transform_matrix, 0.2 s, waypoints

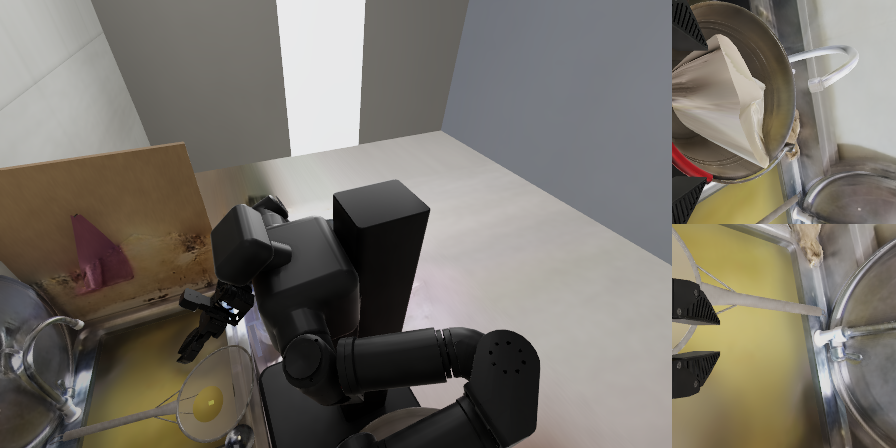R 310 -106 393, 73 8 -68, -6 -98 -17, 26. L 265 345 532, 78 -20 -60, -26 -97 -2, 108. Camera 69 500 1267, -29 -73 -62, -93 37 0
right matrix: 0.677 -0.057 0.734 0.310 -0.164 -0.983 0.076 -0.106 0.717 -0.172 -0.675 0.393; gripper: 0.026
left matrix: 0.575 -0.258 0.776 0.265 -0.169 -0.966 -0.196 0.345 0.800 -0.018 -0.599 0.532; gripper: 0.108

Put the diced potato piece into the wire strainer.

done
